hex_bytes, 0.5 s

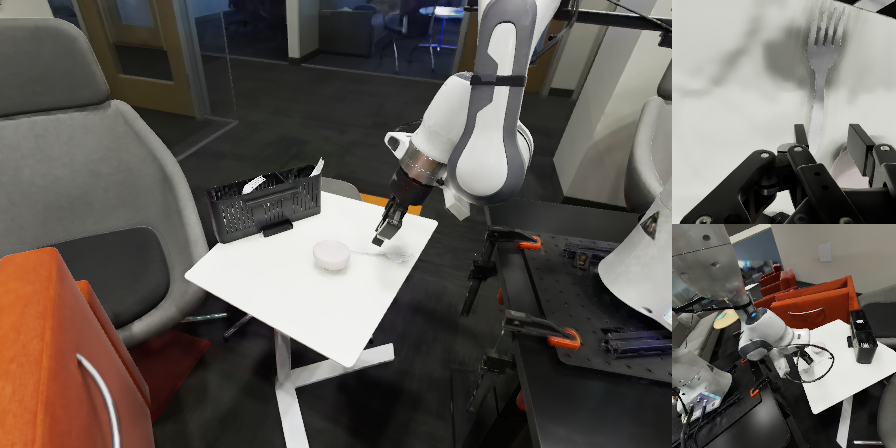R 105 479 599, -32 94 8, -26 0 -97, 36. Camera 536, 2 60 80, 100 -3 0

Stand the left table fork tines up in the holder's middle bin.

86180392F7F17F27EDB50
